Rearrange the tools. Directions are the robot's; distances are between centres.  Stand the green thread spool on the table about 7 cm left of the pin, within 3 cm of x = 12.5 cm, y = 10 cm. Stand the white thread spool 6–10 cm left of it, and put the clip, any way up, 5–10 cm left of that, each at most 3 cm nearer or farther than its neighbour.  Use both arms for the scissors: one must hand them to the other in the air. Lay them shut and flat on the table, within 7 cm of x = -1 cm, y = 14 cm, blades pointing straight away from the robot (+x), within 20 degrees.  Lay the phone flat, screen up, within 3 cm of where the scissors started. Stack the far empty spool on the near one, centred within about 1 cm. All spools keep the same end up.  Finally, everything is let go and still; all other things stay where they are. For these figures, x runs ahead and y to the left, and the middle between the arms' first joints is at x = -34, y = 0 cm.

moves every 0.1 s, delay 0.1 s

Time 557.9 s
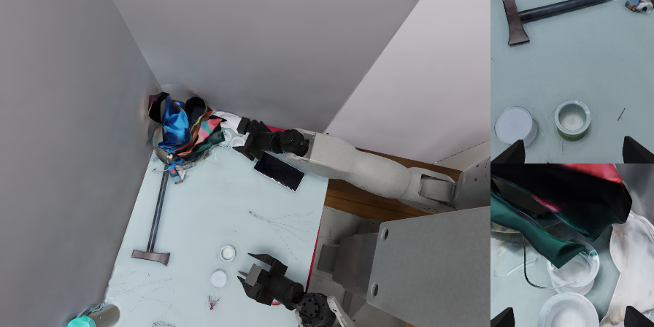C574 R494720333428562532540499592066e634703277 L499701236429560538546499589061e595690127

R495504503
R493504503
R494502502
R494500503500501501500
R493501503e497501511
R492503503e497501514
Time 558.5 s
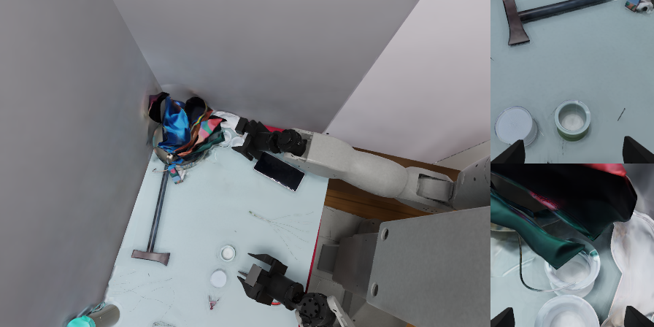C574 R493722334429563532540499592066e633703278 L499701236429560538546499589061e595690127

R493502503
R495499503
R497498501
R498498500
R498498499
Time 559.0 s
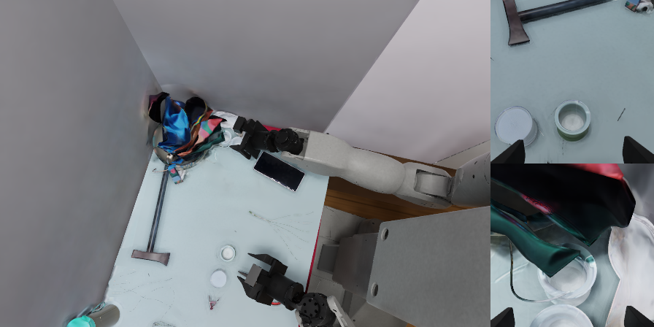C574 R491723335429562532540499591066e632703281 L499701236429560538546499589061e595690127

R498498499
R498498500
R498499500
R498499500
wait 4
R498502501500500499496
R496504501
R494504502
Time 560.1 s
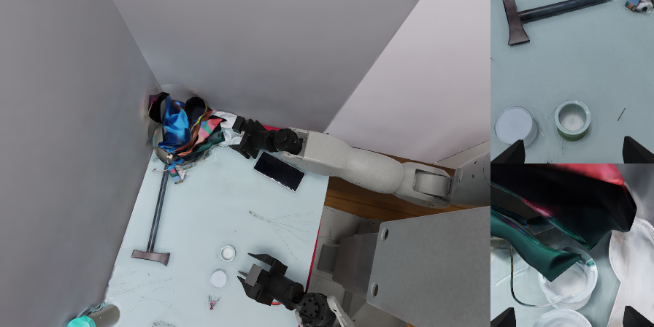C574 R490723336429562533541499591063e631703282 L499701236429560538546499589061e595690127

R496503502
R496504502
R495504502e499500509
R494505502e498500511
R494504503
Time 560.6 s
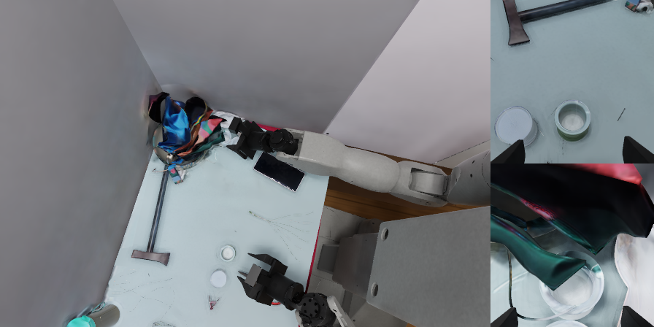C574 R488726335429563532540499591062e629704283 L499701236429560538546499589061e595690127

R496503505
R496503503
R495503503
R495504504
R494504504e497500510
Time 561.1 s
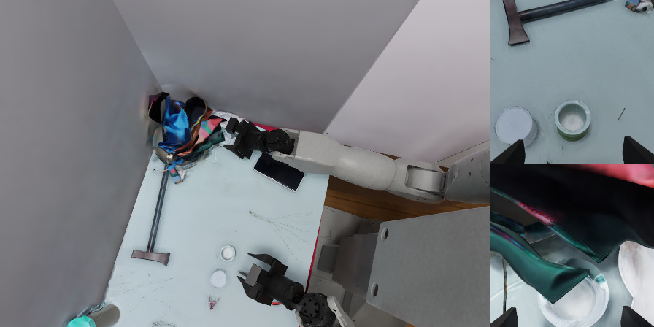C574 R486728337429563532541499591062e628704285 L499701236429560538546499589061e595690127

R495503503e499500511
R496503503
R496503504
R495504503
R496503502
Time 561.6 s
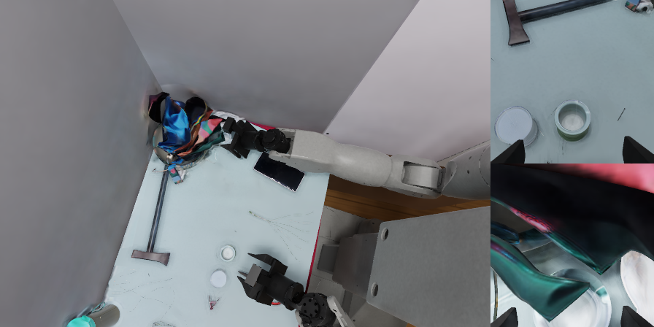C574 R483730338429563532541499591062e626704288 L499701236429560538546499589061e595690127

R497501501
hold
hold
hold
R500500499500499500493
R500500499500499501493
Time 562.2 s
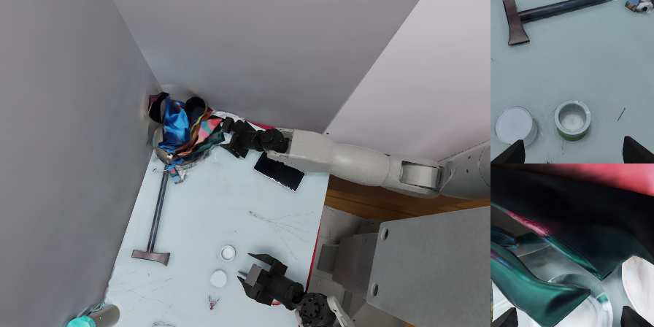C574 R482730338429563533541499591061e625704289 L499701236429560538546499589061e595690127

R499500498500499501492
R500501498500499500495
R500501498500499500460
R501501499500500500460
R501501500500500500460
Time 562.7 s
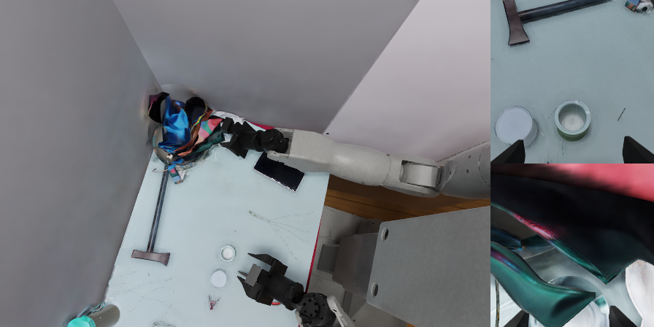C574 R482730338428562532540499592047e625704289 L499701236429560538546499589061e595690127

R501500500500500500460e502500505
R500500500500500500460
R500498495500501500490
R500496490499503500490
R500497487499505500490
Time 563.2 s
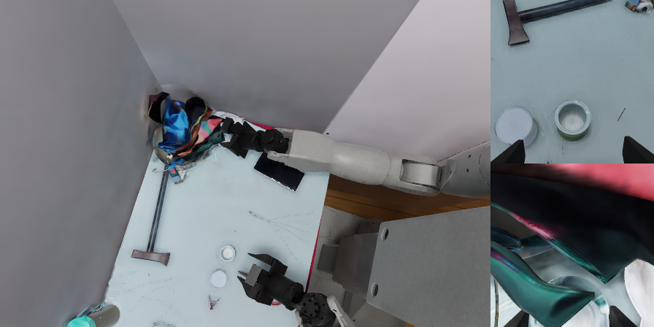C574 R482730338428562533541499591047e625703289 L499701236429560538546499589061e595690127

R500498486499506500490
R501499487500507499490
R501500488500507500490
R501499488499507500490e498500488
R502500489499507500490e499500492
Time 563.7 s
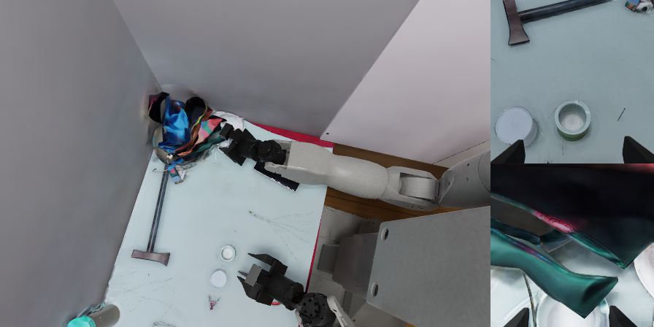C574 R482729333433562541551499586047e623704279 L499701236429560538546499589061e595690127

R502499486499505500490
R505498486500504500490
R506497480500499500490e511500499
R508496478500496500490e518500510
R510486488500494500490
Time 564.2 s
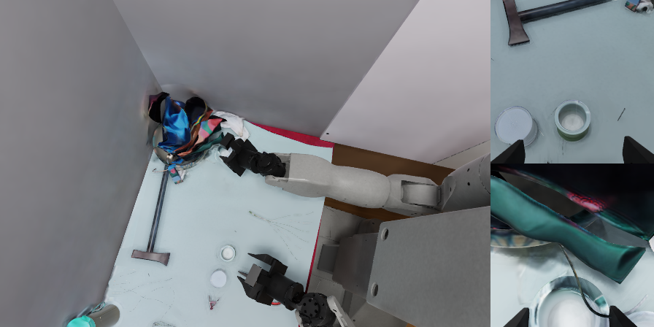C574 R483728323434562543554500584047e624704275 L499701236429560538546499589061e595690127

R512476499501494500490
R508473500501494500490
R506476499500495500490
R503487499
R501495499e502500510
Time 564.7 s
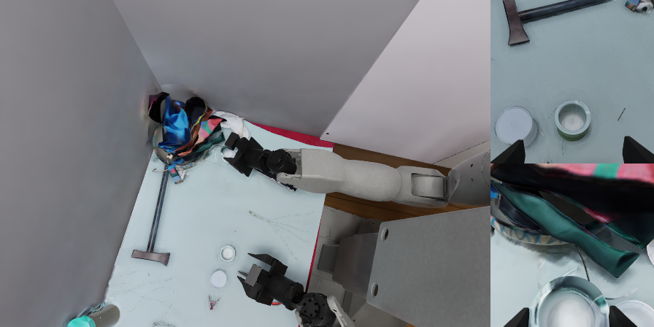C574 R486717321430561537547499588047e630704281 L499701236429560538546499589061e595690127

Re502500509
R502501502
hold
hold
hold
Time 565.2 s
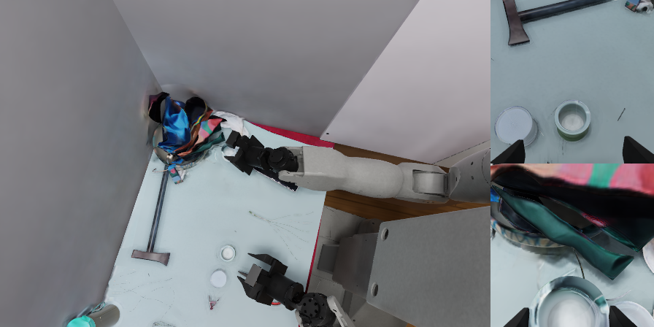C574 R487716322430562537546499589047e631704283 L499701236429560538546499589061e595690127

R504500506500502500490
R508501513500504500490
R511501518500506500490
R512502518500506499490
R510501512500504500490e506499509
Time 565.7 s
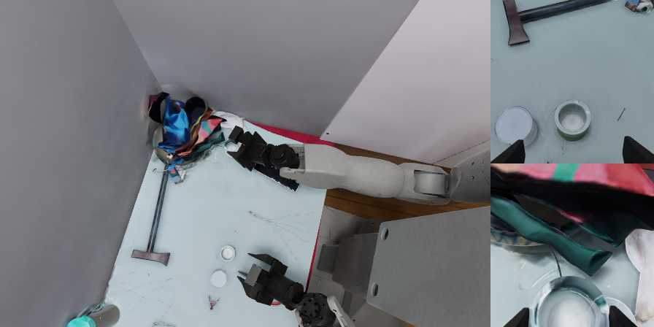C574 R490717327433562541551498586047e631703283 L499701236429560538546499589061e595690127

R507500509500503500490e507499513
R507500511
R506500510501502500490
R504500506
R503503504
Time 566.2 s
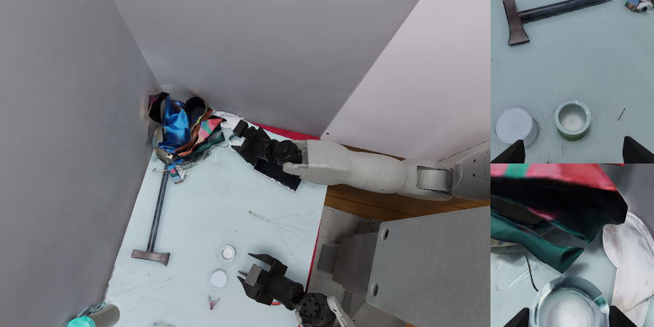C574 R493717331435562544554498584047e634703286 L499701236429560538546499589061e595690127

R502505504500502500490e504499512
R502507504e505499515
R502504505
R501502504500500500522
R500500501500500500522
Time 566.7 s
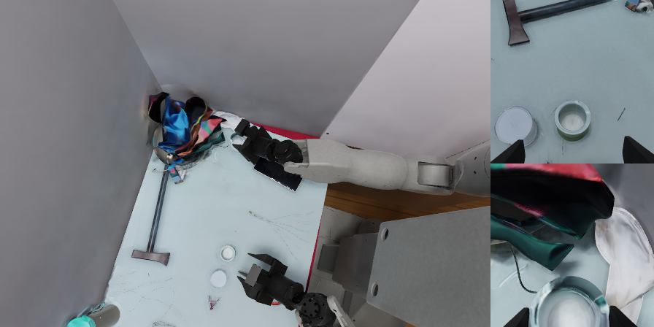C574 R494719333436562545556498583047e635703290 L499701236429560538546499589061e595690127

R500500500500500500520
hold
hold
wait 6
R505495497501501502500
R510490494502501504500
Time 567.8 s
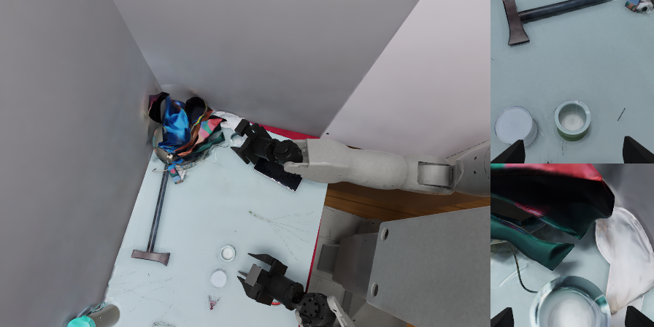C574 R494719333436562545556498583067e636703289 L499701236429560538546499589061e595690127

R521481489503502505500
R529475485504503506500
R534470486504505506500
R535471489503506504500
R526478492502505502500
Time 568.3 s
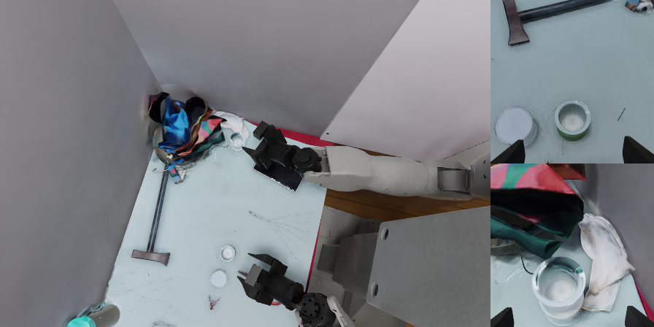C574 R504708329433553552560499580067e646701285 L499701236429560538546499589061e595690127

R517485493501503502500e511497476
R508493496e505498482
R503499497
R502502500
hold
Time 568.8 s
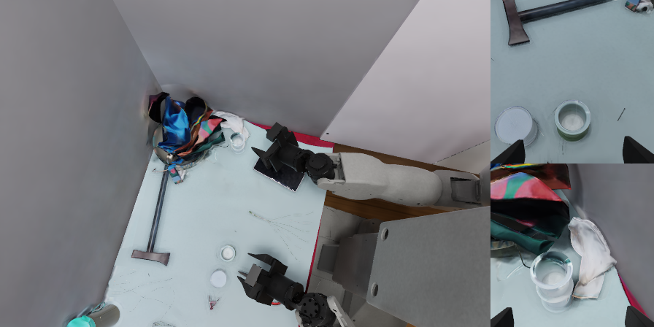C574 R511701326434550556565500576067e651700277 L499701236429560538546499589061e595690127

hold
hold
hold
hold
hold
hold
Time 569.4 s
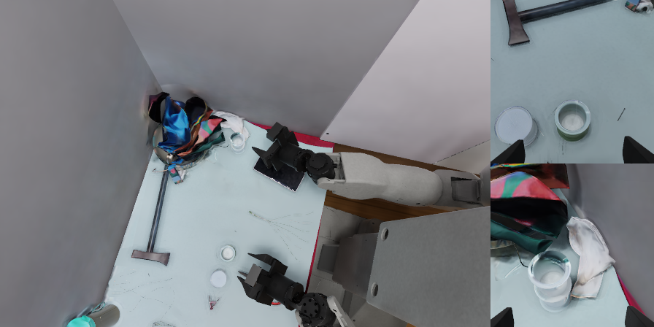C574 R511701326434550556565499576067e652700277 L499701236429560538546499589061e595690127

hold
hold
hold
hold
hold
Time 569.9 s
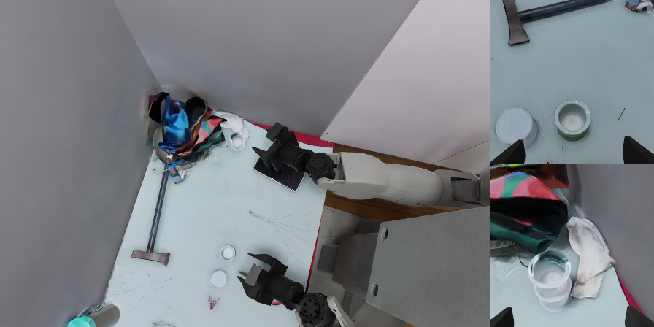C574 R511701326434550556565499576067e652700277 L499701236429560538546499589061e595690127

hold
hold
hold
hold
hold
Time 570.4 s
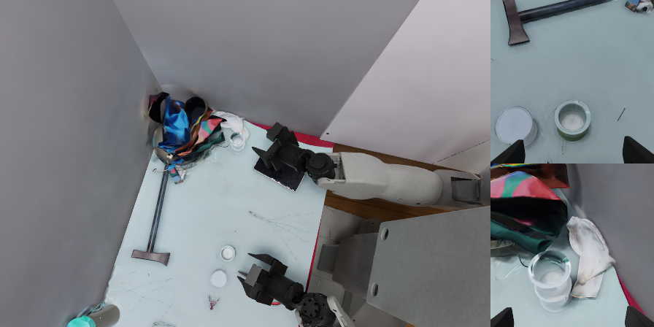C574 R511701326434550556565499576067e652700277 L499701236429560538546499589061e595690127

done
